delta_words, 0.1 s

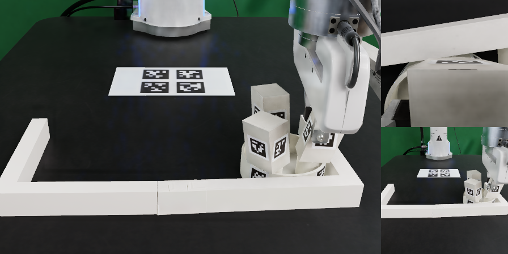R 146 237 465, 0 100 0, -7 0 -100, 35. Camera 312, 1 47 88, 100 -2 0

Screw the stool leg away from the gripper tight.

R right 2 up 1 cw 12 close 10
